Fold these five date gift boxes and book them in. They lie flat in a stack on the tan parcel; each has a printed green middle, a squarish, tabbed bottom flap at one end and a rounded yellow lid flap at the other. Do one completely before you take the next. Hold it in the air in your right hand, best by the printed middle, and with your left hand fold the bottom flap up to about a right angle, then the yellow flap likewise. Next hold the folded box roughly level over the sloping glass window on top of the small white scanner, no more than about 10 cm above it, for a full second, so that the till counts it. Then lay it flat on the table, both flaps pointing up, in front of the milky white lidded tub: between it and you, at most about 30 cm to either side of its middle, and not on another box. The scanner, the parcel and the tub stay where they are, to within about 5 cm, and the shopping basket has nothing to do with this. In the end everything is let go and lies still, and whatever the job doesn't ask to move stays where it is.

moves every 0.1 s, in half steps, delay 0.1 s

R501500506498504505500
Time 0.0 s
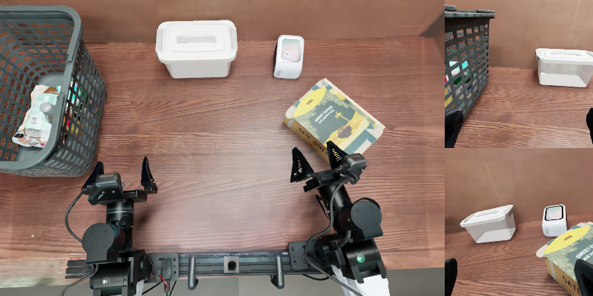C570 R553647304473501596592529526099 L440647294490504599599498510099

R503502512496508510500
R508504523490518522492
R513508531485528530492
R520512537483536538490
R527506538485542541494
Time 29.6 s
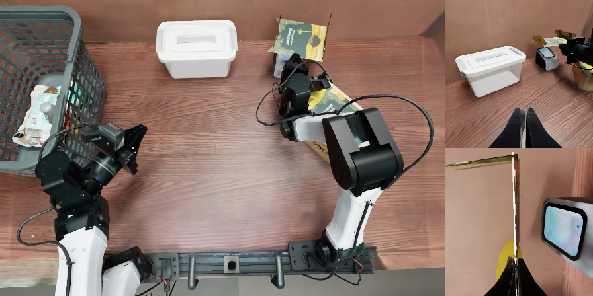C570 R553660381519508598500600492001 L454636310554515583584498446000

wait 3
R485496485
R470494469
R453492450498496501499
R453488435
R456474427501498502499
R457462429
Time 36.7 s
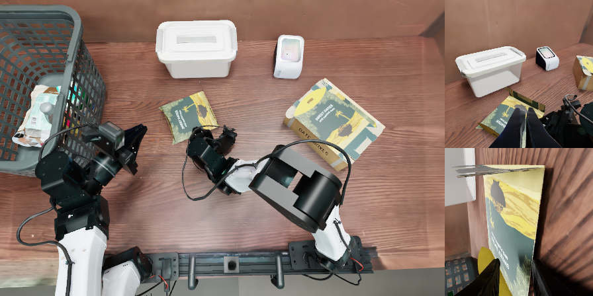C570 R478693332466556575526583450030 L454636310554515583584498446000

R485484489468498507500
R489486474475498508500
R495472463485498511500
R496460456491498510500
R502430460505498511500
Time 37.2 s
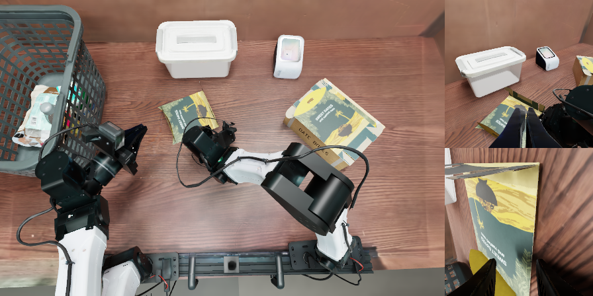C570 R478693330466567566526574438033 L454636310554515583584498446000

R500396465515498515500
R497390473520500516500
R501398482521502513500
R505434487516504506500
R507460491510504502500
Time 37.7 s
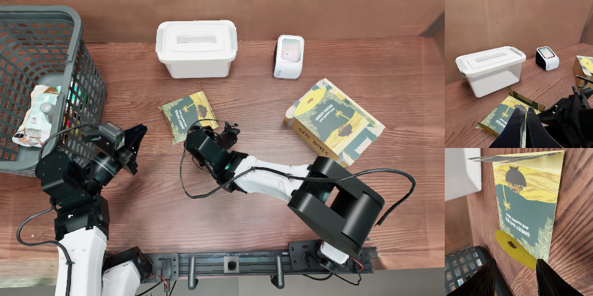C570 R478679325461560570522580444033 L454636310554515583584498446000

R506474493507502501500
R503476492
R503476492
R503474492
R502476495
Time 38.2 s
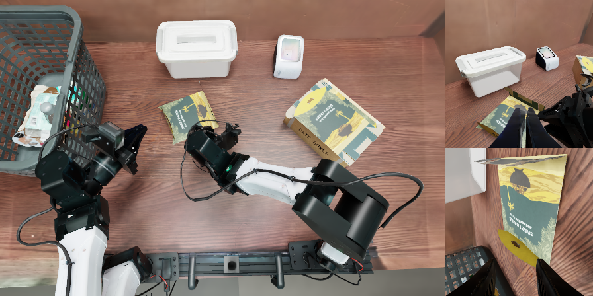C570 R479677325462558572521581445033 L454636310554515583584498446000

R501482497
R501494497
hold
hold
hold
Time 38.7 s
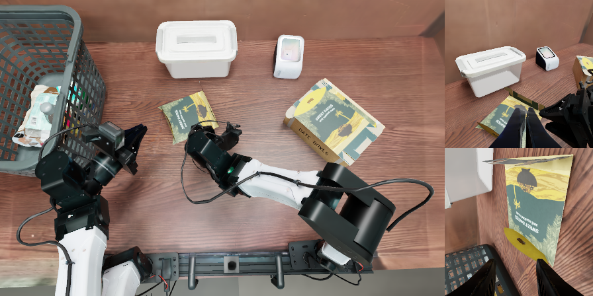C570 R479675324461557573521582447033 L454636310554515583584498446000

hold
R518498501505504502500
R539498499509508505500
R565498499515512505500
R579498501518516506500
R588500502520518502506
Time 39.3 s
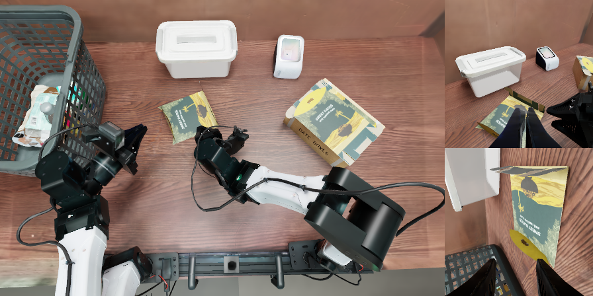C570 R485673322460548578514587454033 L454636310554515583584498446000

R594504506520522500506
R596504507519522498500
R596504507519522498500
R596504505519524498500
R595506503518524497500
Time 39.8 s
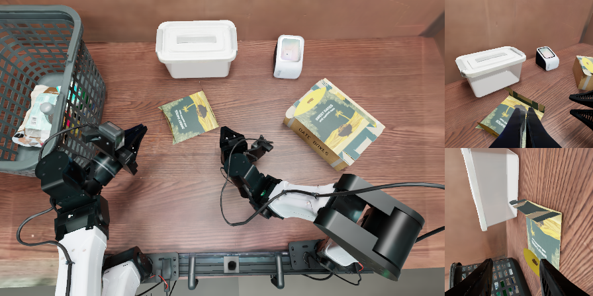C570 R503672322469532589503594467039 L454636310554515583584498446000

R597508502517528495505
R598510502517530493505
R598518500513534490500
R599528497508536488500
R600532495505540487500
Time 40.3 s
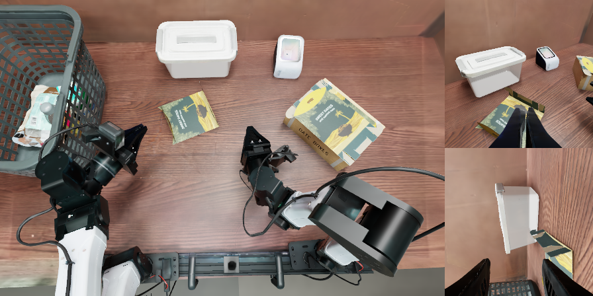C570 R520669321485516597495598483044 L454636310554515583584498446000

R601528492505544487500
R602528489503550486506
R604526488501554487506
R605522486502556488505
R607520485503558492500
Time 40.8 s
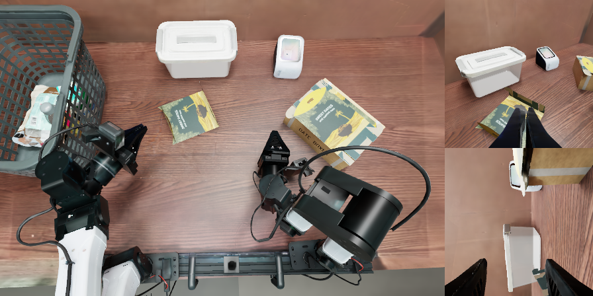C570 R538670319514511598496599489050 L454636310554515583584498446000

R608518482501560493500
R607518481504560494500
R600512484505556496500
R588512487504548494500
R569512488502538495500
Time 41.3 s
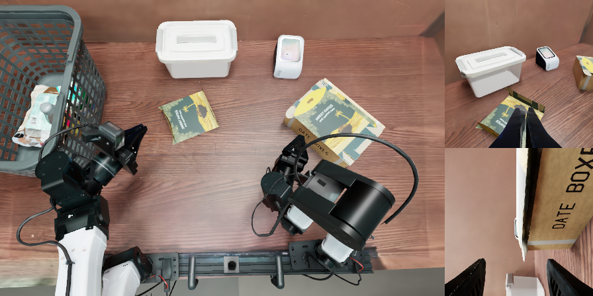C570 R554671316544507589496600494051 L454636310554515583584498446000

R552510500498526496500
R541508509497518499500
R530506513498512501500
R518502516501508502500
R512500519
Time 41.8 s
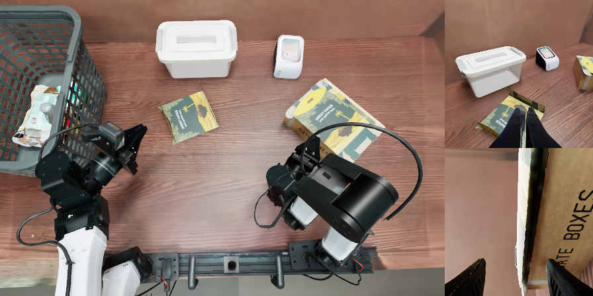C570 R565671315559506581497600494051 L454636310554515583584498446000

R509500522498502501500
R508504525496502500495
R505504526496500502495
R504502529
R498502525
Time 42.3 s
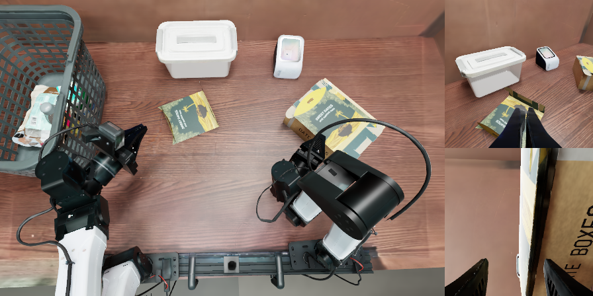C570 R568671317562506578497600495047 L454636310554515583584498446000

R494504522
R491502519
R493502518
R492502517
R492502517
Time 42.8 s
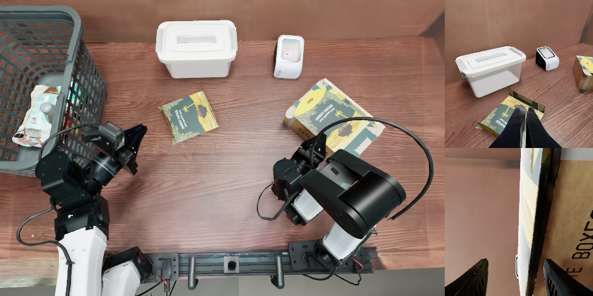C570 R568671318561507579497600494047 L454636310554515583584498446000

R493504514
R497504508
R499506503
R500506500
R500506500
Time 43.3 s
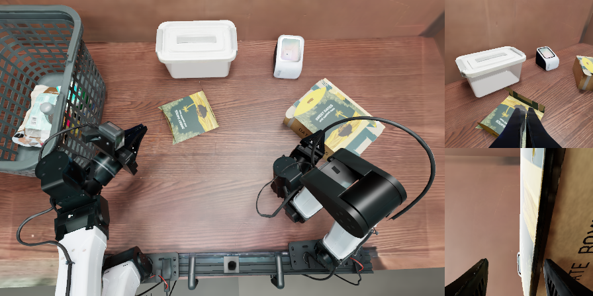C570 R567670320560507580495600495047 L454636310554515583584498446000

R500506500
R502504499
hold
hold
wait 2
R500500500499502498460
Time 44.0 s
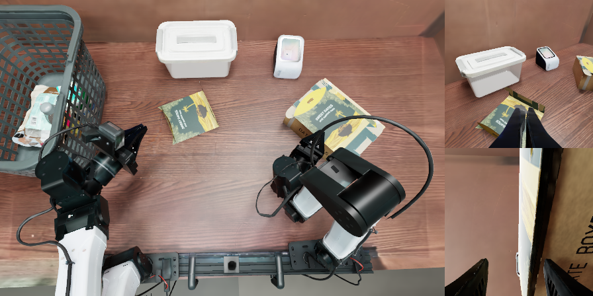C570 R567671320560507580496600494047 L454636310554515583584498446000

R500500500499502498460
R500500500500502500477
hold
hold
hold
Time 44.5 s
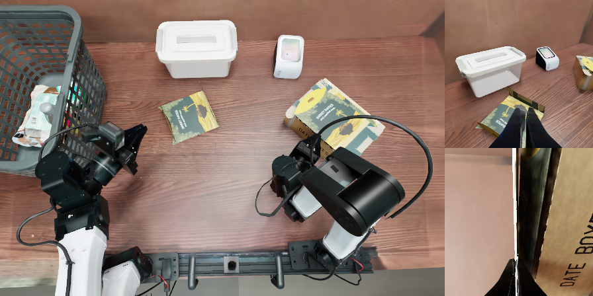C570 R567671320560508579496600493001 L454636310554515583584498446000

hold
hold
hold
hold
hold
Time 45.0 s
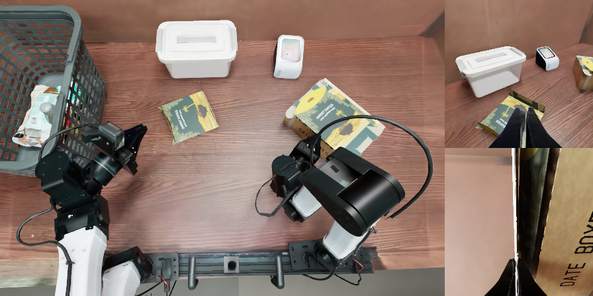C570 R567671320560508579496600494001 L454636310554515583584498446000

R501496497
R501496497
hold
hold
hold
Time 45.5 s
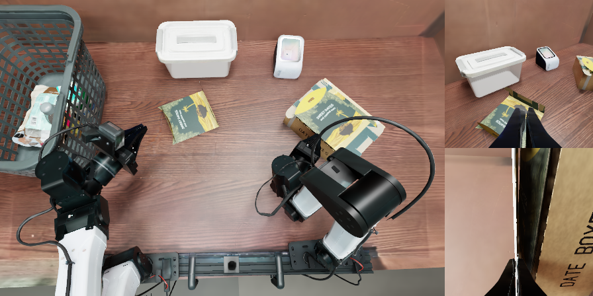C570 R568671320561508579496600493001 L454636310554515583584498446000

hold
hold
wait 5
R495500498498492501500
R491500493498488501500
R487500490496482502500
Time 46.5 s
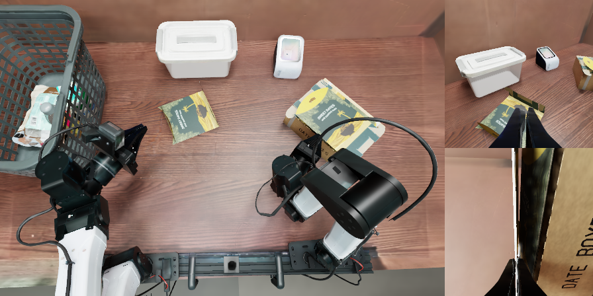C570 R568670319561507579496600494001 L454636310554515583584498446000

R482502488496478500500
R478500490496476500500
R476504490493476499500
R481502495495482498500
R487504499497488499500
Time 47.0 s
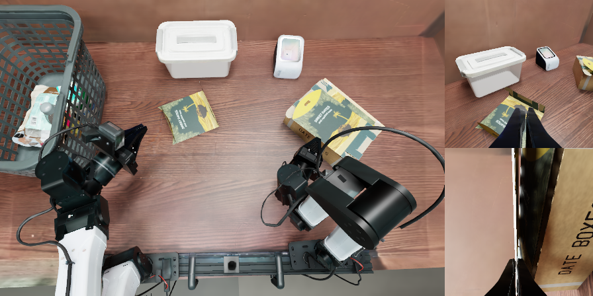C570 R566670317553509585495600493001 L454636310554515583584498446000

R491506499497492497540
R494508501494494496540
R493510499493494494529
R494510501494494496507
R496506500497494497500
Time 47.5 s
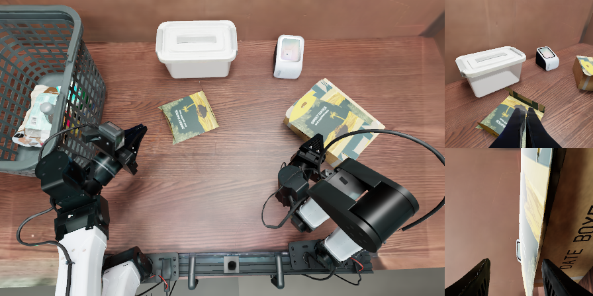C570 R565670317550509586495600493045 L454636310554515583584498446000

R497506499
R499506498
R500506500
R502504504499504498500
R504504505500510500500
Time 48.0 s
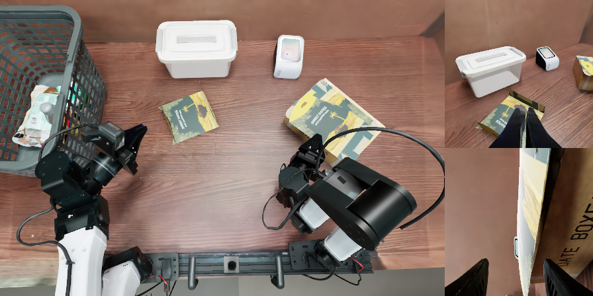C570 R565671317548510587496599491046 L454636310554515583584498446000

R508500509504516498500
R511494515510522502500
R511492515510522502500
R514490512510522502495
R515492509508522503495
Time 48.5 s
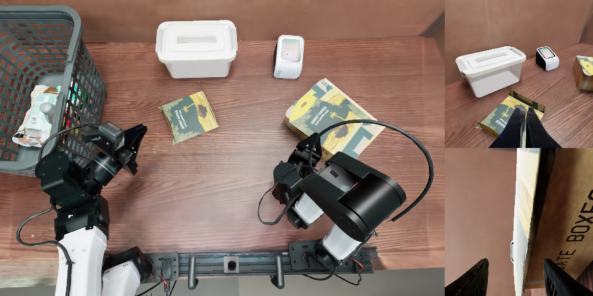C570 R564672318553509584498599490045 L454636310554515583584498446000

R514494507508518503500
R513490505510514504500
R512490503509512505500
R510492502506510504500
R508490503506510504500
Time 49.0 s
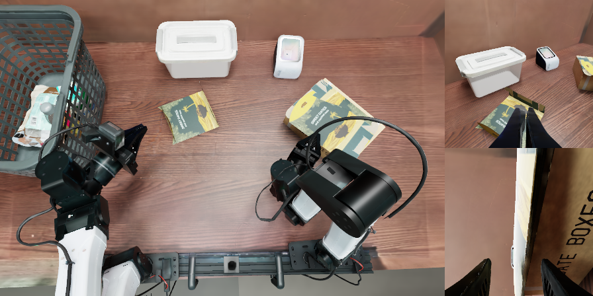C570 R565673319556509582499600490042 L454636310554515583584498446000

R509486505509510505500
R506488504509508505500
R505490502506506504500
R501492502505502502500
R501496502
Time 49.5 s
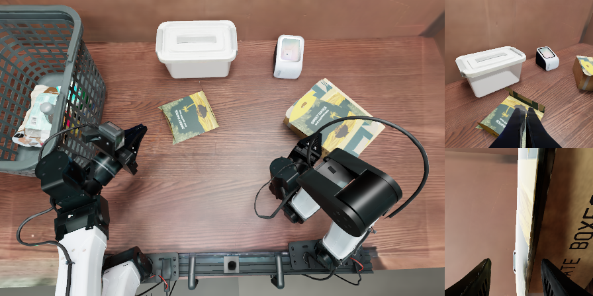C570 R566672319560507580497600493042 L454636310554515583584498446000

hold
R500506500
R500506500
R500506500
R500506500
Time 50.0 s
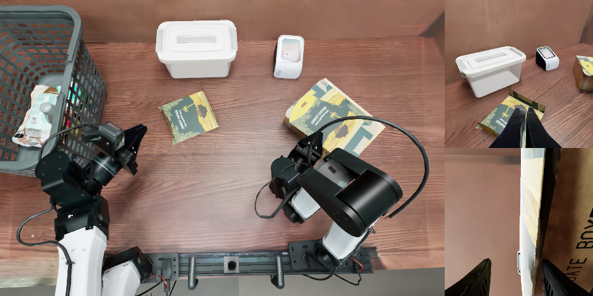C570 R566671319560506580496600495042 L454636310554515583584498446000

hold
hold
hold
hold
R500500500499500503460
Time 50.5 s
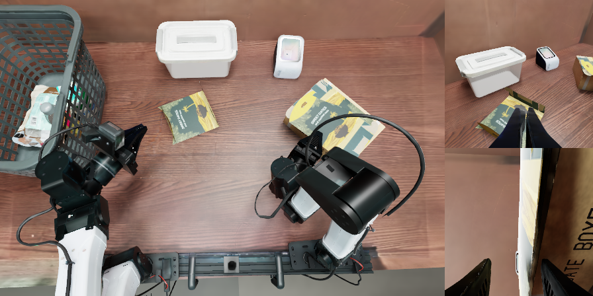C570 R566671319560506580497600494042 L454636310554515583584498446000

R498500501498500501460
R498494501504500505484
R496494502504500505500
R498496501
R496496502
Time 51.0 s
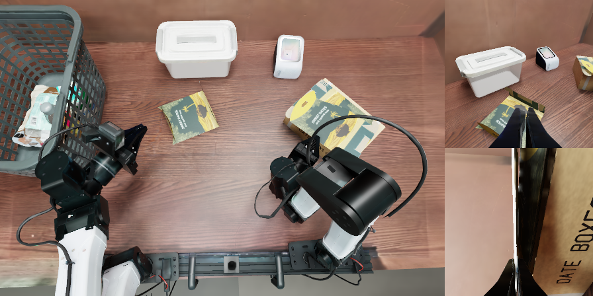C570 R567672319560507579497600493001 L454636310554515583584498446000

R498496501
hold
hold
hold
hold
